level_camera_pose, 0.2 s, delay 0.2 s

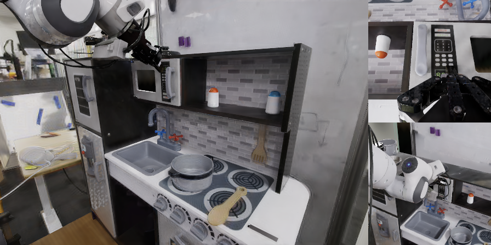R -79 -2 621, 50 64 58, -75 -2 67, 0. Camera 327, 0 29 96, 100 1 0
R480499405550564558425498567000

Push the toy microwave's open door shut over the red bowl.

R483501407550564558425500566000
